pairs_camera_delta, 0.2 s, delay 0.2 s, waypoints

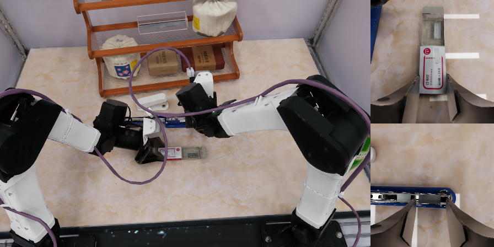R 45 -27 853, -2 -32 95, 100 -8 0, 43. L -64 84 816, 91 20 35, 5 82 -57, 38. Camera 745, 0 -56 -83

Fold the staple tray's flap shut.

R: position x=+26 y=+16 z=-53 rotation rx=-0.5 ry=-17.9 rz=-24.2 grip=-1 | L: position x=+0 y=+0 z=+0 rotation rx=+0.0 ry=-0.5 rz=-0.4 grip=-2
